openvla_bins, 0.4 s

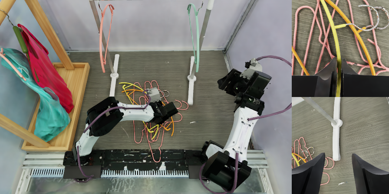R 366 -66 817, -2 -54 84, 93 30 21, 49. L 55 59 1009, -8 -40 91, 96 -27 -3, 6. Camera 941, -1 -49 -87

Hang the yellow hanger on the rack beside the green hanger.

128 128 128 128 128 128 147 131 103 85 130 135 127 0
